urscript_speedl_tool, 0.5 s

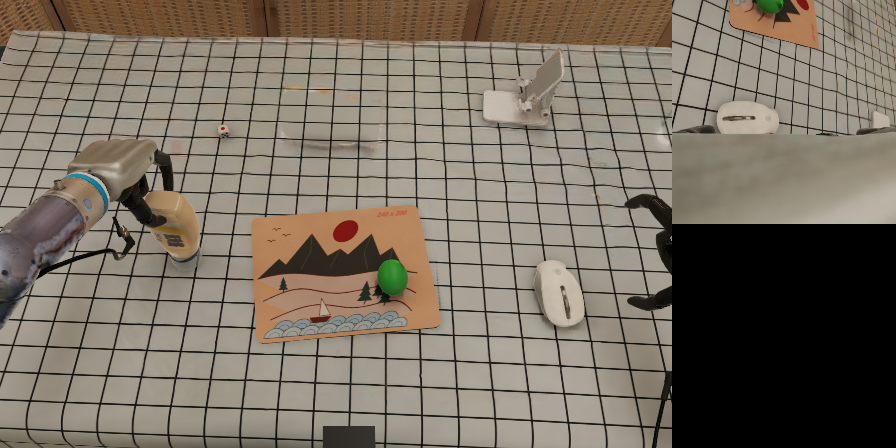R 355 677 368, -59 72 38, -2 -48 88, 104, tips -21 72 137, -29 161 139, -36 80 97, -44 81 71, -62 81 66. L -230 697 452, 40 92 -3, 9 0 100, 36, tips 1 95 121, 19 125 146, 22 76 85, 36 80 71, 53 80 66. Camera 845, -1 85 52, 100 1 0

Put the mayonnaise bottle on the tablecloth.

speedl(in_tool([0.000, 0.000, 0.000, 0.00, 0.00, 0.00]), a=5) # right
rq_move(0) # right
set_thumb([0.000, 0.000, 0.000]) # right
set_index([0.000, 0.000, 0.000]) # right
set_middle([0.000, 0.000, 0.000]) # right
set_ring([0.000, 0.000, 0.000]) # right
set_little([0.000, 0.000, 0.000]) # right
speedl(in_tool([0.003, 0.000, 0.002, 0.00, 0.00, 0.01]), a=5) # left
rq_move(77) # left
set_thumb([0.004, -0.016, 0.018]) # left
set_index([-0.001, 0.025, 0.003]) # left
set_middle([0.000, 0.000, 0.000]) # left
set_ring([0.000, 0.000, 0.000]) # left
set_little([0.000, 0.000, 0.000]) # left
